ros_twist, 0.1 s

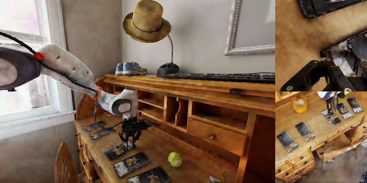R 687 -232 189, 0 0 -100, -78 63 0, 28. Camera 232 -642 638, 78 60 -19, 61 -79 0

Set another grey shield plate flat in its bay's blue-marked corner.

twist: {linear: {x: 0.000, y: 0.000, z: 0.000}, angular: {x: 0.00, y: 0.00, z: 0.00}}
gripper: {position: 0.025}
